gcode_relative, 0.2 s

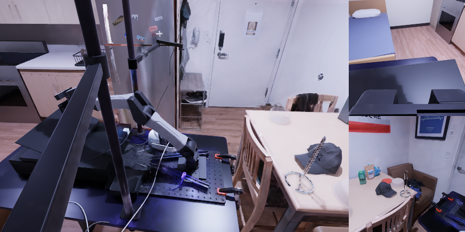R -684 99 282, -92 13 -38, 14 99 0, 12. Camera -4 -630 831, -11 83 -54, 99 13 0

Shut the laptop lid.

G91 G1 X-3.4 Y0.0 Z-16.3 A0.1 B-0.6 C-0.1 S12.8
